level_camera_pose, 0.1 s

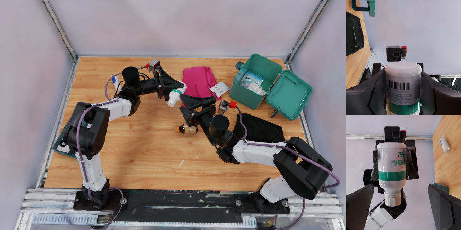R 34 752 487, -44 0 90, 1 100 0, 79. L 21 738 545, 97 -1 23, 0 -100 -2, 44. Camera 979, -1 87 50, 100 1 0
R508688372456500590501600500079 L505685386597499523500400498044

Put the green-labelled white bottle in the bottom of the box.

R505685375458498591499600502078 L505685387597500523500400499000
